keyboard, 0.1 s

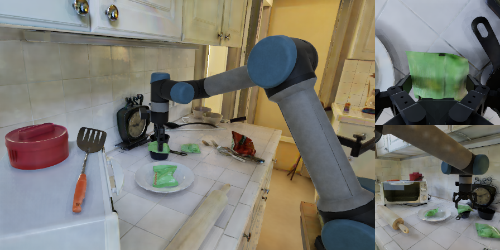R -98 404 938, 0 100 0, -26 0 97, 85. Camera 461, 2 31 95, 100 -6 0

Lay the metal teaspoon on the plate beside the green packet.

> r5
